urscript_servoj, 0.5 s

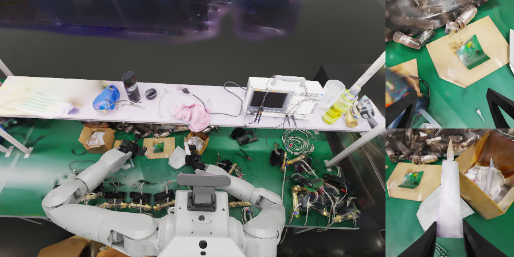R joints -32 -31 66 108 -78 -23 -53, 542 62 186, 70 32 -64, 30 -94 -15, 33. L joints 49 74 -77 -97 77 27 -4, 595 405 168, 57 -21 -79, -37 -93 -1, 89. Camera -96 46 1502, 55 0 -84, 4 -100 3
servoj([-0.5503, -0.5449, 1.1532, 1.8894, -1.3567, -0.3937, -0.9304]) # right
rq_move(161) # right
servoj([0.8523, 1.2897, -1.3508, -1.6954, 1.3449, 0.4731, -0.0658]) # left
rq_move(3) # left

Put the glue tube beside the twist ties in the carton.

servoj([-0.5423, -0.5759, 1.1075, 1.9101, -1.3739, -0.4351, -0.9061]) # right
rq_move(255) # right
rq_move(0) # left
